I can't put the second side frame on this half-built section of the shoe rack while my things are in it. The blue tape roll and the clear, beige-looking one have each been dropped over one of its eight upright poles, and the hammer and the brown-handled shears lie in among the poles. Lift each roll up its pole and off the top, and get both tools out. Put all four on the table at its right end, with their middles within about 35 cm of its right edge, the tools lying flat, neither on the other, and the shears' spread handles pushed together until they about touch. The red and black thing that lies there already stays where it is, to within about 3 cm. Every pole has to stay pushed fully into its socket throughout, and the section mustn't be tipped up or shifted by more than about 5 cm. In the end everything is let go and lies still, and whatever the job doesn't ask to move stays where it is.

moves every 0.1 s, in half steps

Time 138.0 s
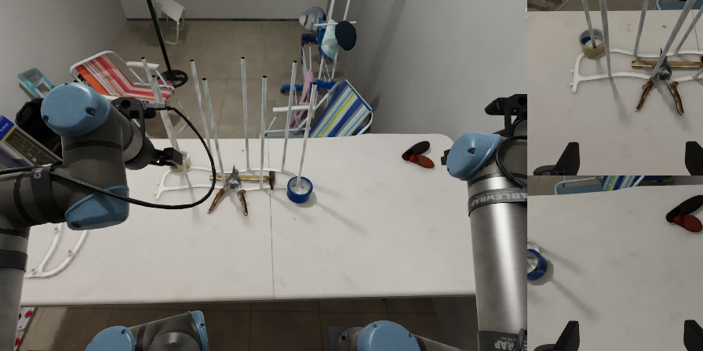C551 R623626361497588548600502502087 L436628358499589546600499502088

R481512504500498500460
R461522508500496500460
R421544517501494498460
R398556524501492498477
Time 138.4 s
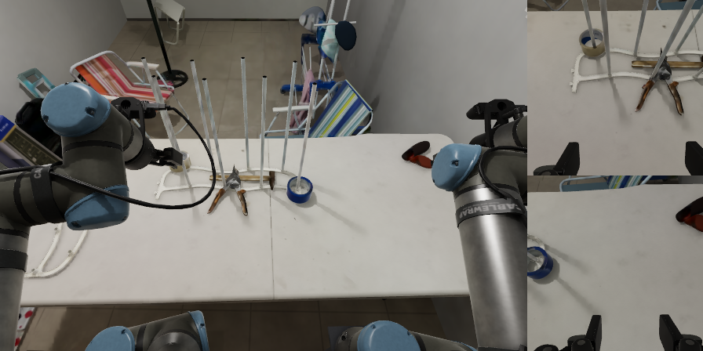C551 R614632363496588548600501505049 L436628358499589546600499502088

R376570528501490498493
R376570528501490498500
R371572528501490498500
R373572529501490498500
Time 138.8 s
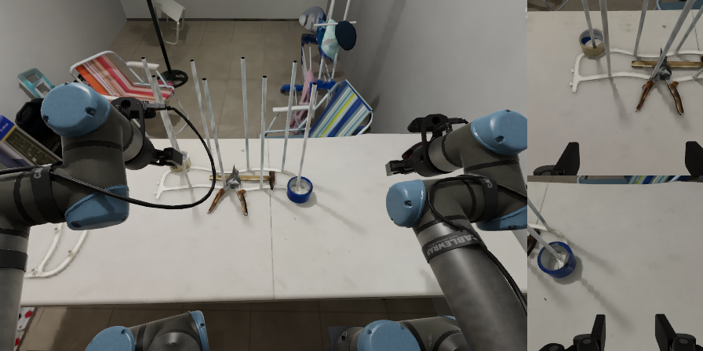C551 R591645368494588548599500511045 L436628358499589546600499502088

R370572529501490498500
R372572530501490498500
R370572529501490498500
R373574529501490498500
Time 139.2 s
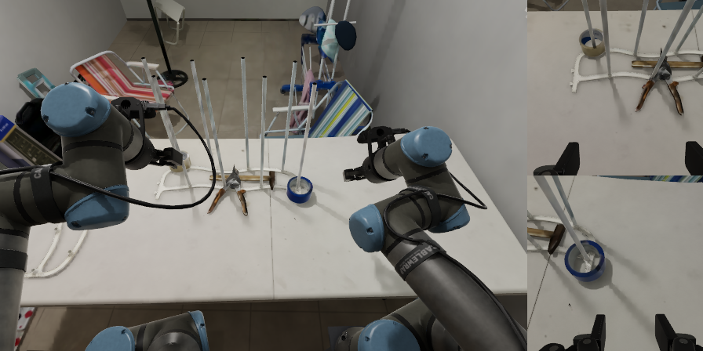C551 R567659374492587548598499518045 L436628358499589546600499502088

R371574528501490498500
R371574528501490498500
R370574529501490498500
R370574529501490498500
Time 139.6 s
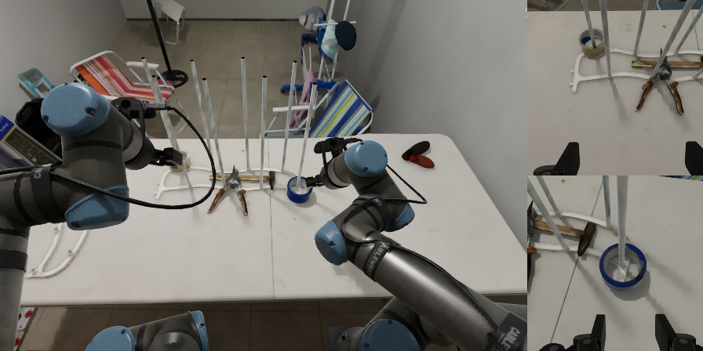C551 R543672379490587548597498524045 L436628358499589546600499502088

R370576529499490497500
R371576528499488497500
R373574529501488498500
R372572530501490498500
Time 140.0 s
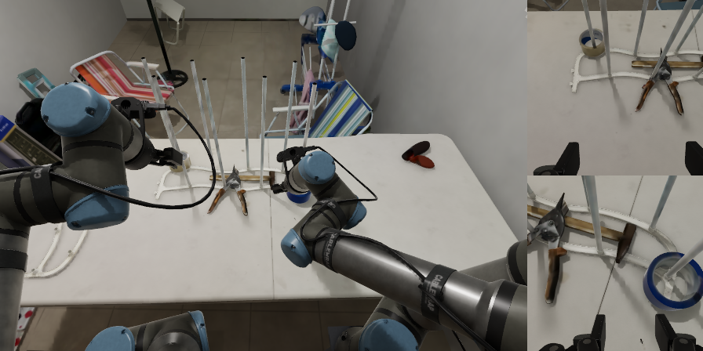C551 R523685384488587547595496530045 L436628358499589546600499502088

R370572529501490498500
R369572528501490498500
R374570527501490498500
R379568528501490498500
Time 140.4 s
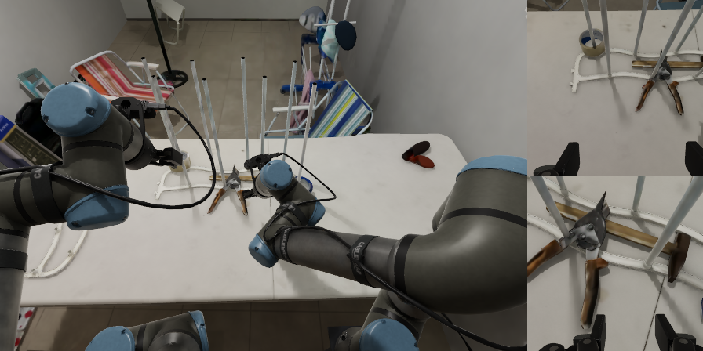C551 R496700389486587547593495537045 L436628358499589546600499502088

R405554524501492498500
R429540517
R466518508
R484506502
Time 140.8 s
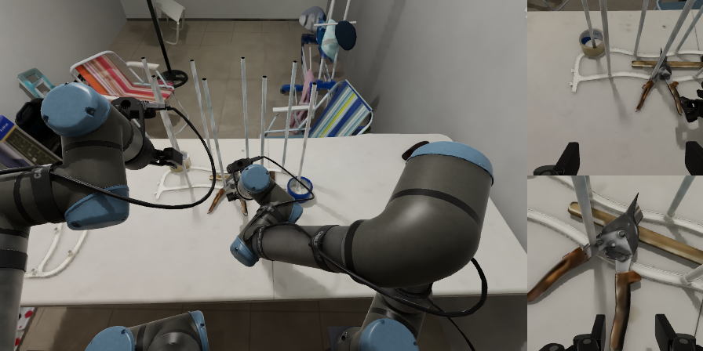C551 R485707392486587547592494540045 L436628358499589546600499502088

hold
hold
R495514511
R491532521503498502500
R486560536506498502500
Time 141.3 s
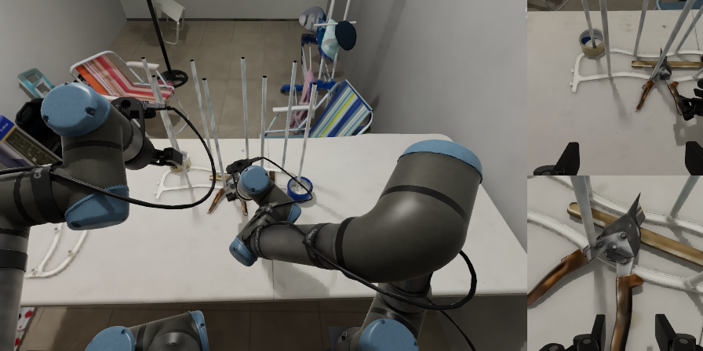C551 R484710394485587548591494540045 L436628358499589546600499502088

R481576543506500502500
R484580542504502501500
R487572534504500501500
R493554522
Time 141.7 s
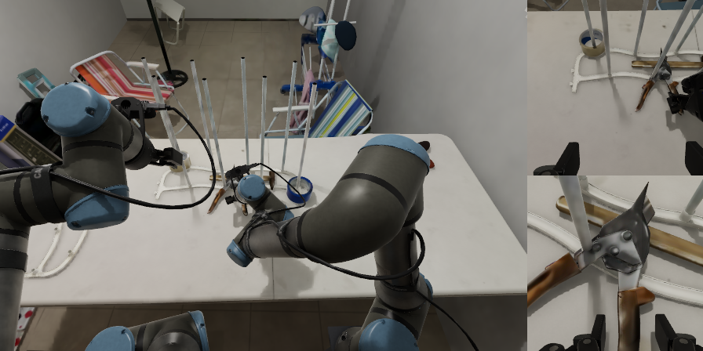C551 R481724401484585550592493540045 L436628358499589546600499502088

R496540514
R500518507500500500460
R499506504500500500460
R499500502500500500460
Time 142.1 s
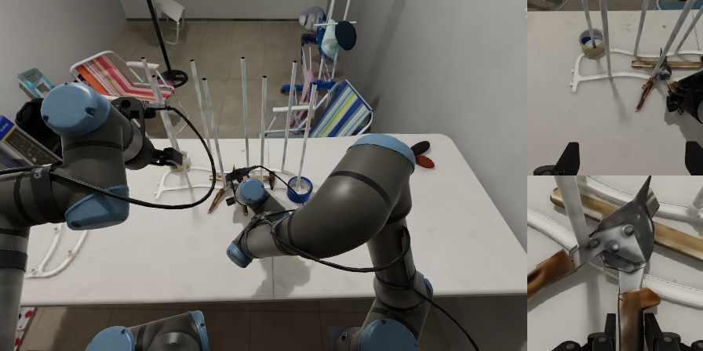C551 R481728402484585551591493540026 L436628358499589546600499502088

R499500502500500500472
R499500502500500500475
R499500502500500500475
R502500501500500500475
R504498498
R506498499
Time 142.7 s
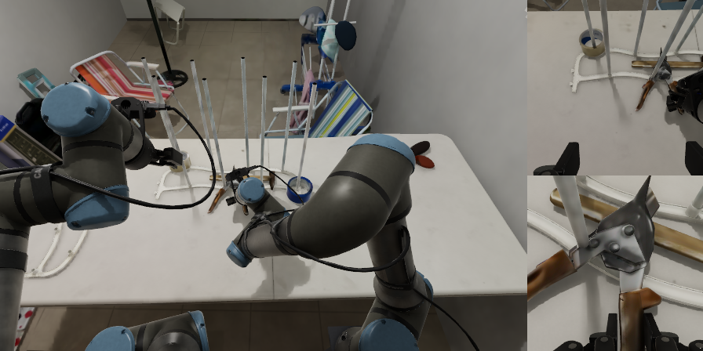C551 R481728402484585551591493540025 L436628358499589546600499502088

R507498497
R506498499
R507496497
R504496498
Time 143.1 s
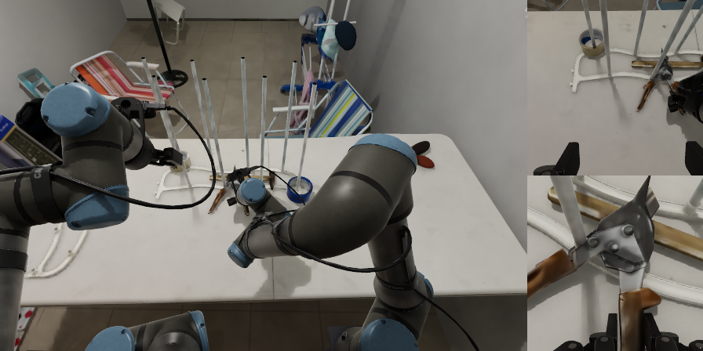C551 R482728402484585550591493540025 L436628358499589546600499502088

R504496498
R503496499
R504494498
R504494498
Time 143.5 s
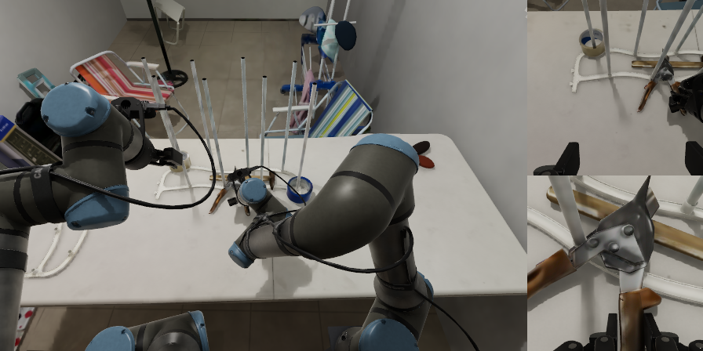C551 R482727402484585550591493540025 L436628358499589546600499502088

R504494498
R504494498
R506494499
R506494499
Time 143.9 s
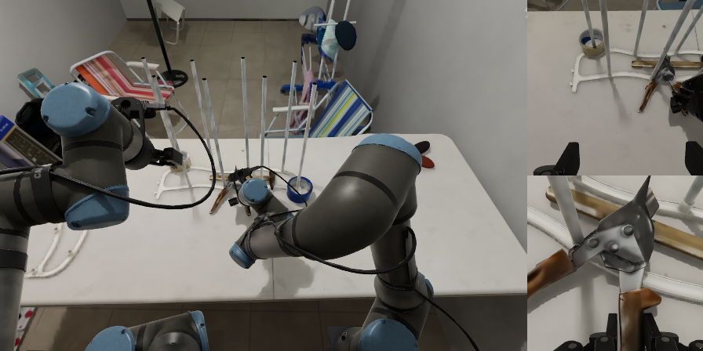C551 R483727401484585550591493540025 L436628358499589546600499502088

R503496499
R503494499
R504496498
R504494498
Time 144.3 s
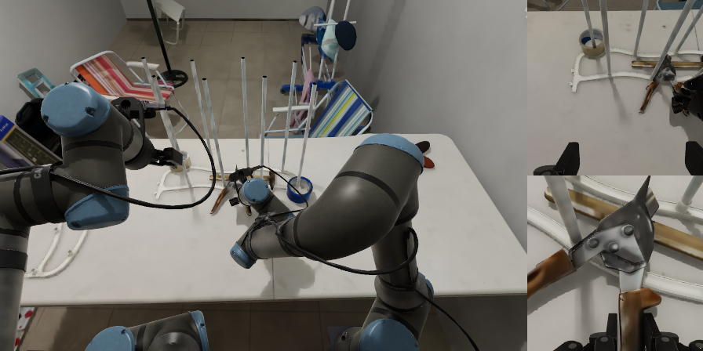C551 R484726401484585551591493540025 L436628358499589546600499502088

R504494498
R503492499
R506494499
R506494499
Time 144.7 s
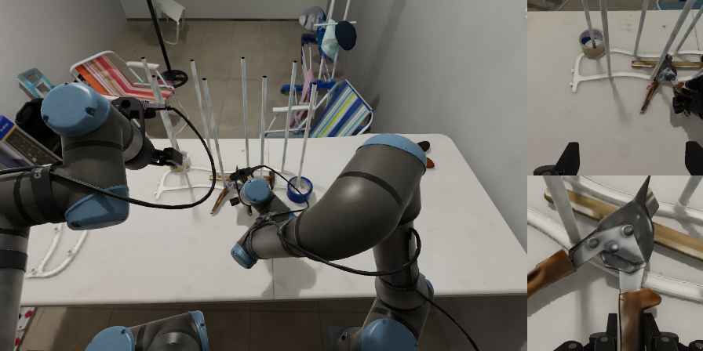C551 R485726401484585551591493540025 L436628358499589546600499502088

R504496498
R501496498
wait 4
R508490481
R515480462
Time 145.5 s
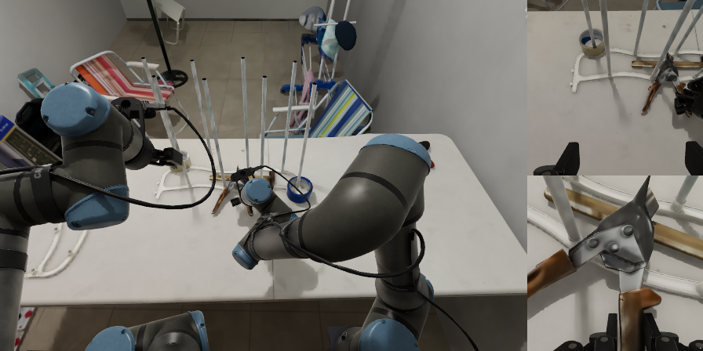C551 R486724399484585551591493540025 L436628358499589546600499502088

R529470423
R536468399497498498490
R546468372495496497490
R552470367493496496490
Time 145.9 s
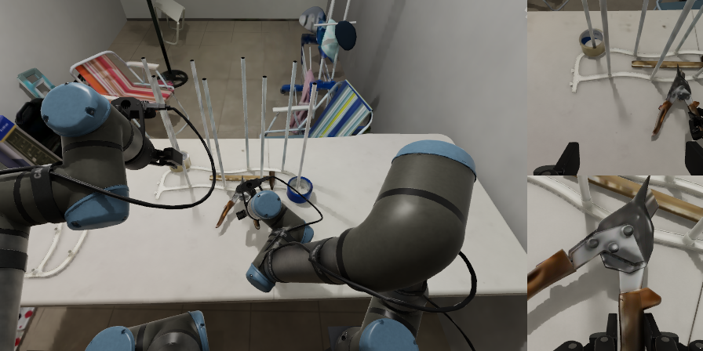C551 R492719383485586549591493541025 L436628358499589546600499502088

R570474369493502496490
R584474380493508496490
R609478407495518497490
R625482427497524498490
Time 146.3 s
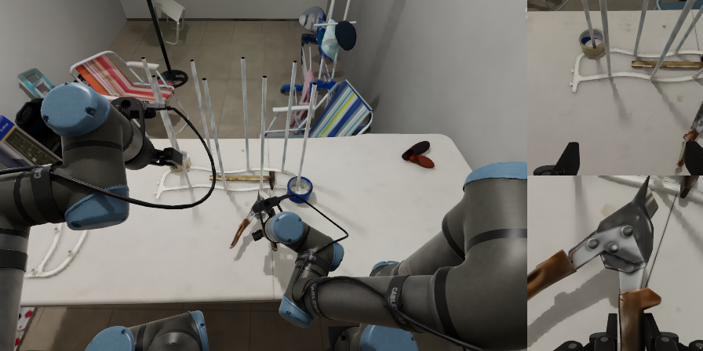C551 R507715360489588546592492538025 L436628358499589546600499502088

R641488464498534499490
R646492489497538501490
R650498523499544502490
R649502539499544502490
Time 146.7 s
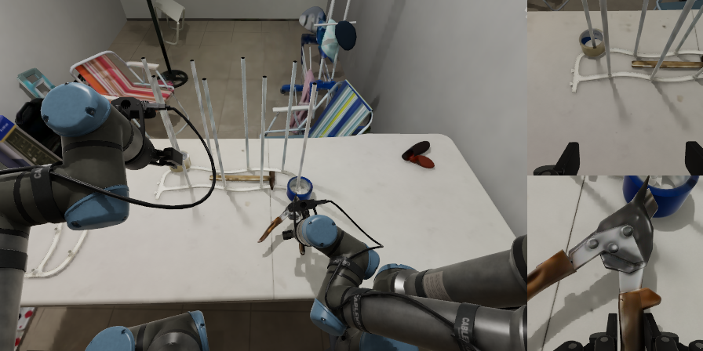C551 R537713357501589546599493511025 L436628358499589546600499502088

R646506551502546501490
R644506554502546501490
R642506558502546501490
R643504559501546503490
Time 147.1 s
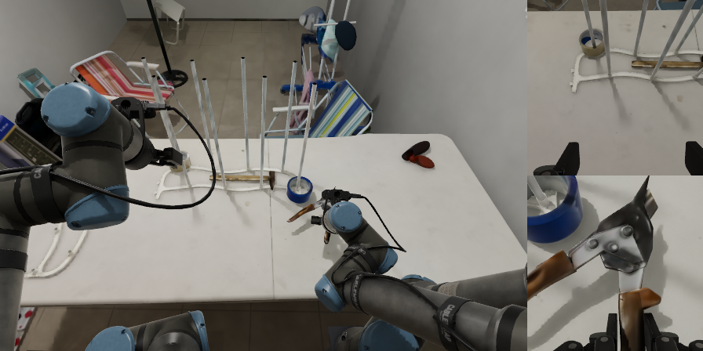C551 R564714367514589544598493482025 L436628358499589546600499502088

R642504558501546503490
R642504558502546504490
R642504558502544501490
R643506559502544501490
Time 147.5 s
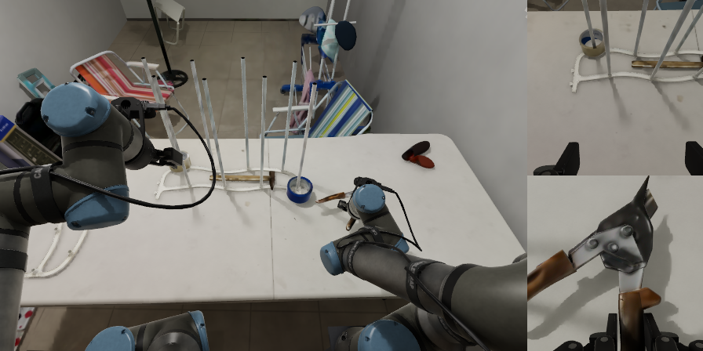C551 R591715378525589539589495454025 L436628358499589546600499502088

R642506558502546501490
R643506556502546504490
R643506556501546503490
R643506556501546503490
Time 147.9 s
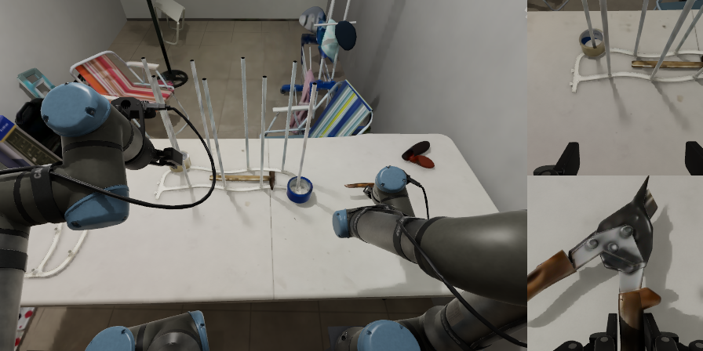C551 R617716388534589531572497430025 L436628358499589546600499502088

R643508556502546501490
R644508554502546501490
R641508555501546503490
R638506553501544503490
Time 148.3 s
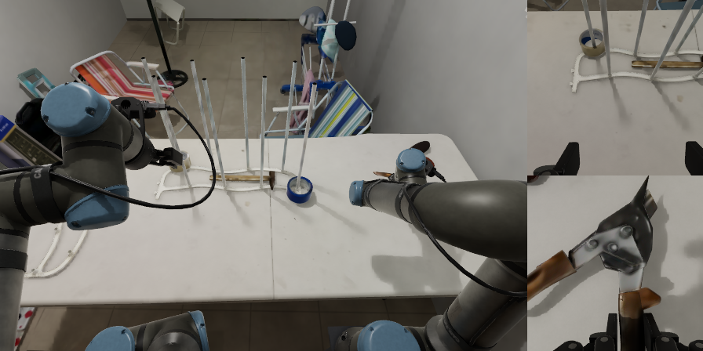C551 R643717399540589521548499412025 L436628358499589546600499502088

R609518541501536503490
R583530531500526500490
R544550517500514500490
R523560508500506500490
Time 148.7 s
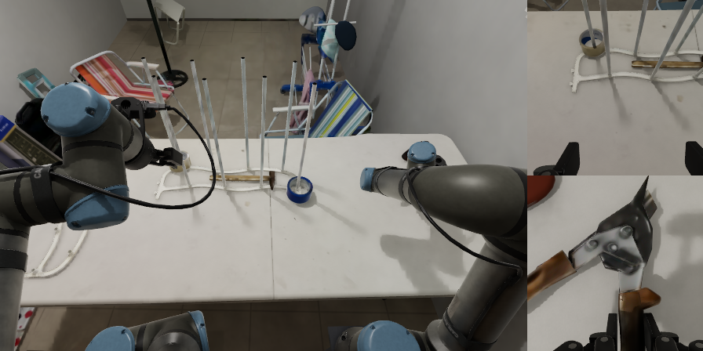C551 R657723404542589515534499406025 L436628358499589546600499502088

R506552502
R503536499
R501516498
R501508498
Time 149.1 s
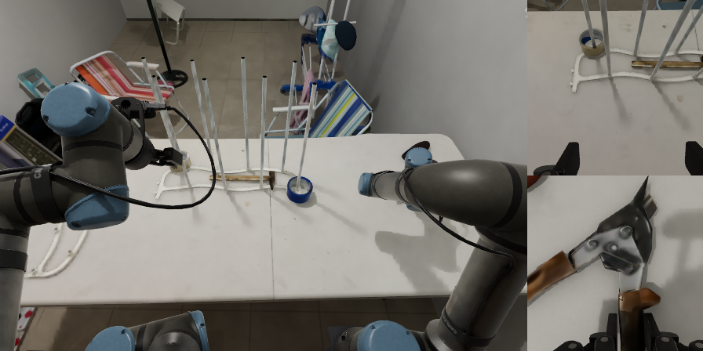C551 R657728404542589514534499406025 L436628358499589546600499502088

hold
hold
hold
R500504507509498504519
R496504514519496508519
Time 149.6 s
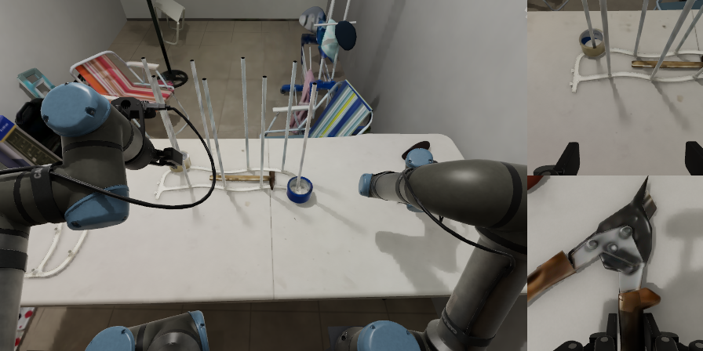C551 R657729405541589518535503406028 L436628358499589546600499502088

R495502526531504511539
R494498534536516512532
R499494552538540511537
R504494563536554507524
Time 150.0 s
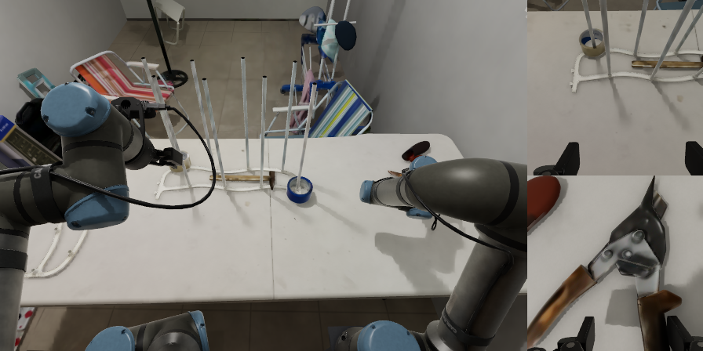C551 R657728412539586532519526405069 L436628358499589546600499502088

R511496567522570503518
R518500560509574501506
R521504552492576502500
R525508545483570503500
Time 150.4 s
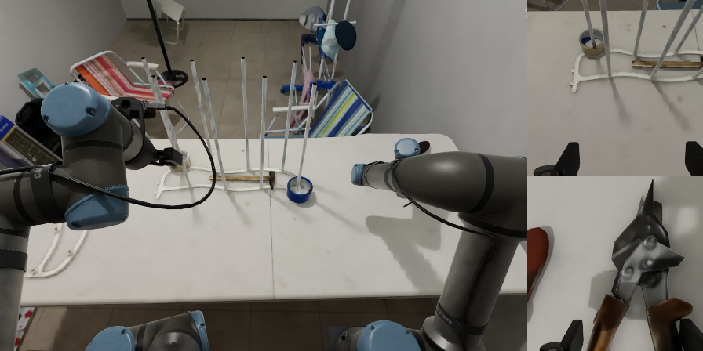C551 R660728423550586514474530408081 L436628358499589546600499502088

R520514535470554509500
R517518525461540515500
R506516506462522518484
R494508494467512517484
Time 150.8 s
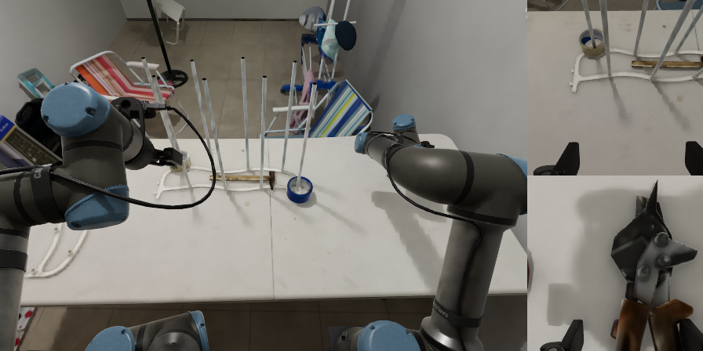C551 R663730427542589483452506413073 L436628358499589546600499502088

R486502481481504511467
R486498481488502507481
R488498482496500502460
R489494488499500502460
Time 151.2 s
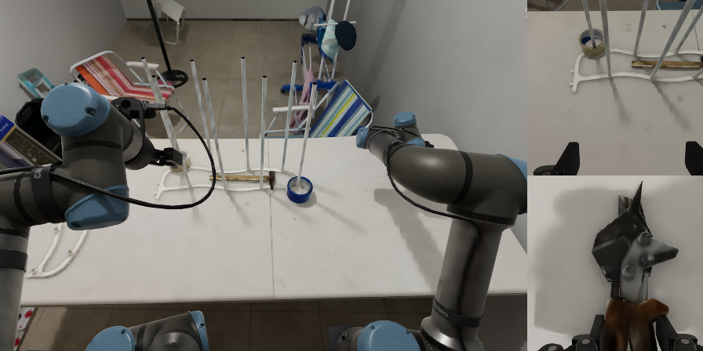C551 R661730424538589476450498413047 L436628358499589546600499502088

R492494494500500500460
R496496499500500500461
R499496502500500500461
R499496502500500500461
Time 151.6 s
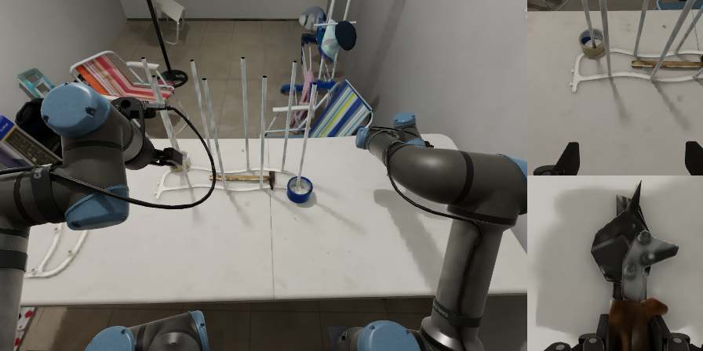C551 R660730423538589476450498413039 L436628358499589546600499502088

hold
hold
hold
hold
R500498500501500498516
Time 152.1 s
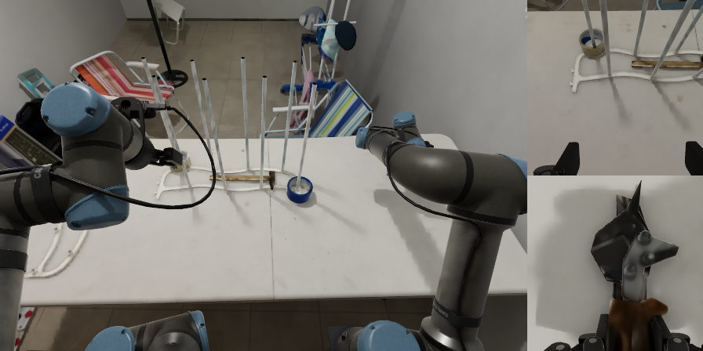C551 R660730423538589476450498413039 L436628358499589546600499502088

R500498500501500498516
R500500500500500500516
R500500500500500500512
R496480502
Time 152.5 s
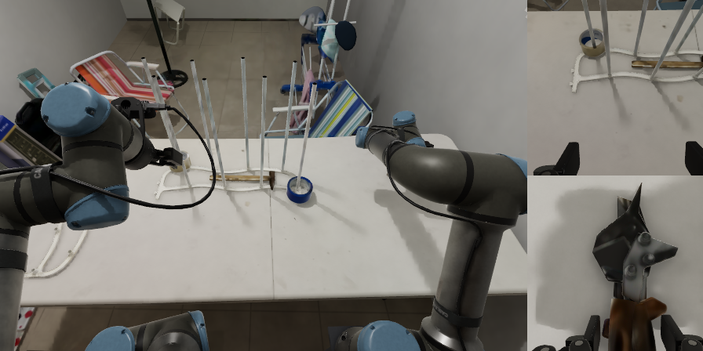C551 R660729424538589476450498413054 L436628358499589546600499502088

R493460503
R483422508500498500480
R476402511500498500480
R457414503500488500481
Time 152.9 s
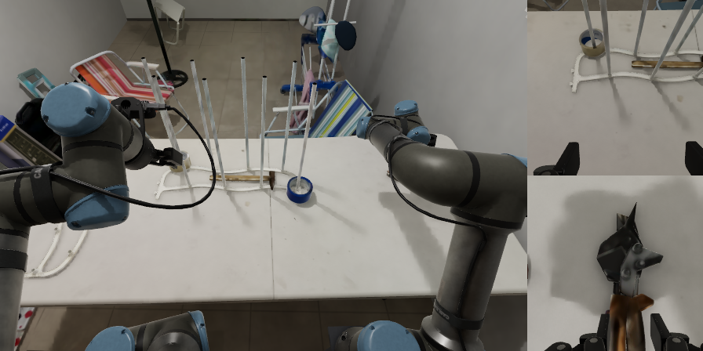C551 R656716425539589477452498413036 L436628358499589546600499502088

R442438493500478500500
R411468479501460498500
R390480470501450498500
R370488464501440498500
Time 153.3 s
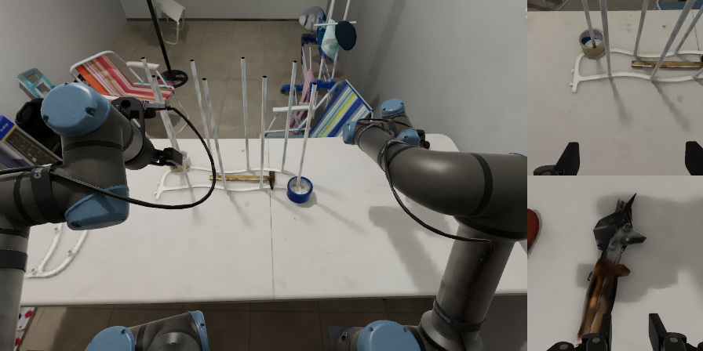C551 R640710421544589488475499403034 L436628358499589546600499502088

R368488463501438498500
R366488464501438498500
R367488462501438498500
R366488464501438498500
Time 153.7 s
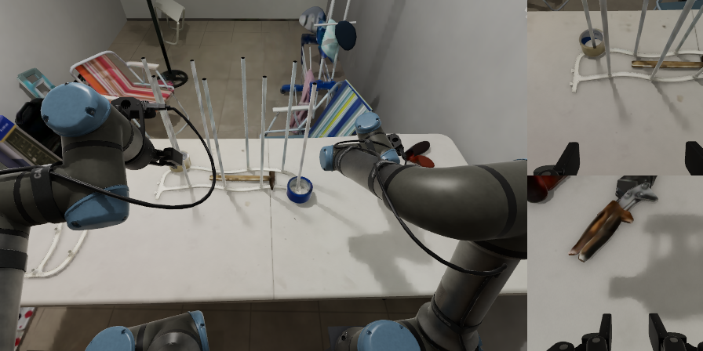C551 R615708414546589506515499401034 L436628358499589546600499502088

R366488464502438497500
R366488464502438497500
R365488461501438498500
R365488461501438498500
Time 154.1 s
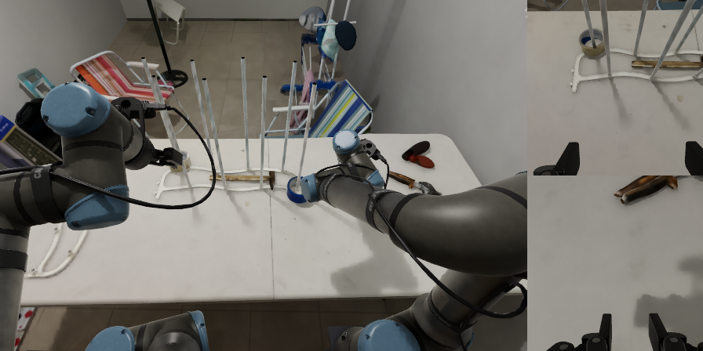C551 R590705407541588525553500415034 L436628358499589546600499502088

R362490462501438498500
R362490462501438498500
R362490462501438498500
R368488463501440498500
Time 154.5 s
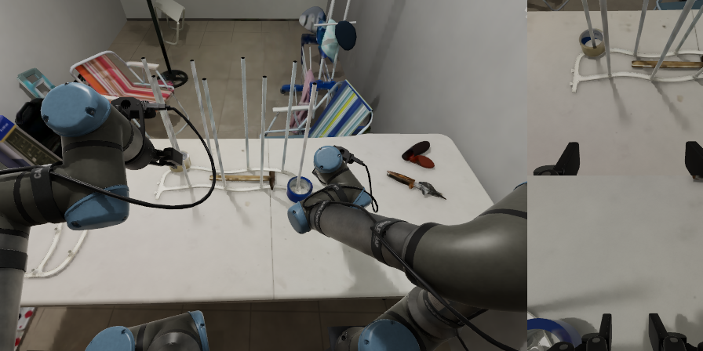C551 R568704401531587538579500438035 L436628358499589546600499502088

R373490464501442498500
R402492471501456498500
R426496478501466498500
R463498490500484500500
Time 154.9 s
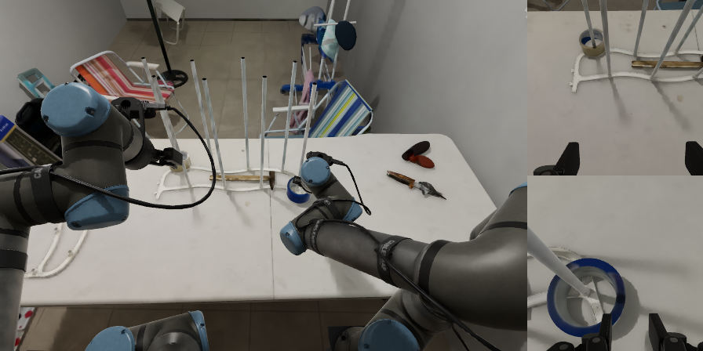C551 R548702395519586547593499465035 L436628358499589546600499502088

R484500495500492500500
hold
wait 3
R502514511506506499500
R507528522511510495500
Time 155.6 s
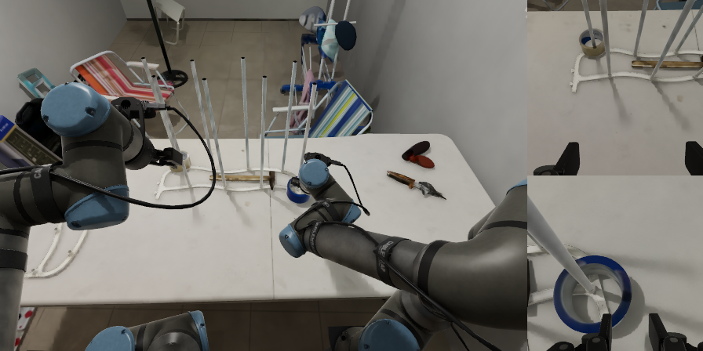C551 R547702395517586548594499467035 L436628358499589546600499502088

R513554538519516493500
R515566546523520491500
R515572543520518492500
R512566532513512494500
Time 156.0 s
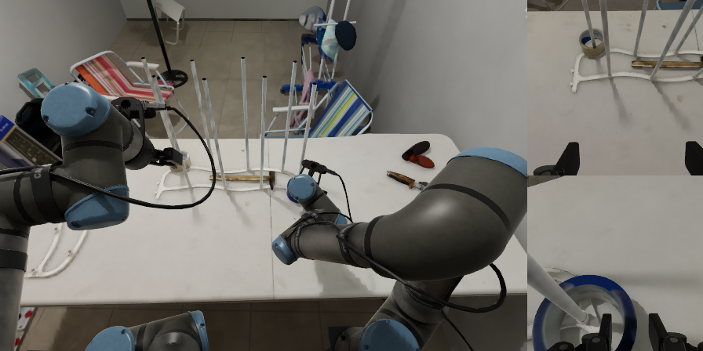C551 R549714403528578557590500456035 L436628358499589546600499502088

R509550518507504497500
R507538512
R504518505500500500464
R503508502498500499464
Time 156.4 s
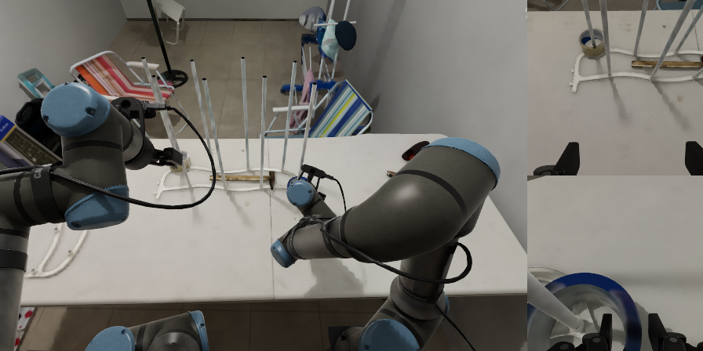C551 R550720405529576558589500455026 L436628358499589546600499502088

R502500501500500500465
R502500501500502500482
R502500501500502500483
R502500501500500500483
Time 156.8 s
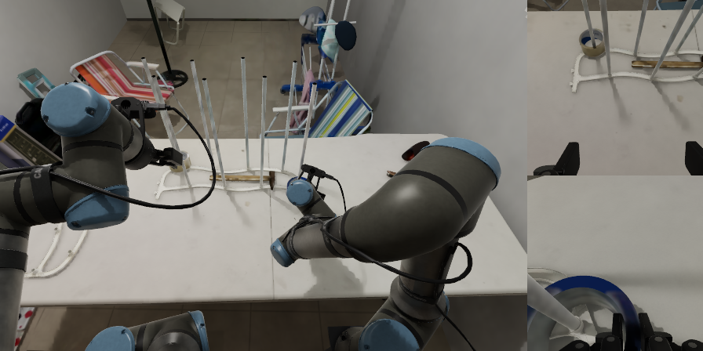C551 R550720405530576558589500454016 L436628358499589546600499502088

hold
hold
hold
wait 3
R498478499
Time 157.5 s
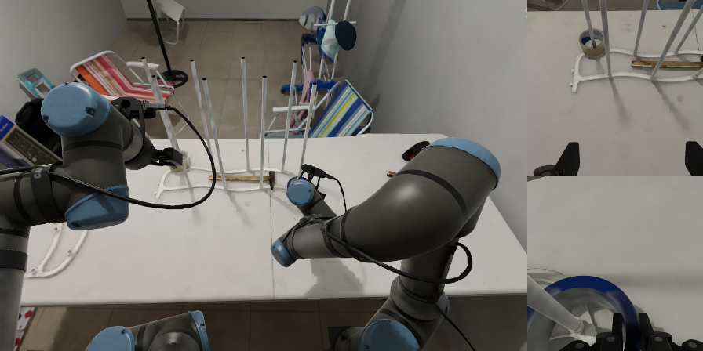C551 R550720406529576558589500455016 L436628358499589546600499502088

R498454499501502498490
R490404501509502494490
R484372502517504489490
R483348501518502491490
